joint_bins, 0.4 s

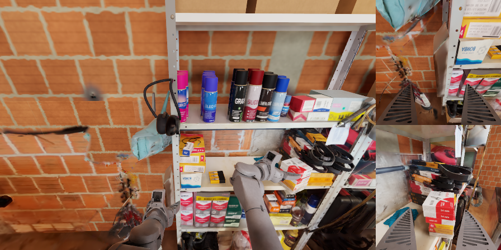R joints -61 14 5 -87 1 -14 -60, 465 -458 157, 45 -84 -31, -88 -47 0, 118. L joints 100 -4 15 -133 4 52 12, 342 130 59, 78 0 -62, -1 -100 -1, 119. Base. Camera -110 26 685, 89 0 -45, 0 -100 0

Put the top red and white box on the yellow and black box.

143 125 144 153 124 139 135 252 128 128 128 128 128 128 128 254 128 128 128
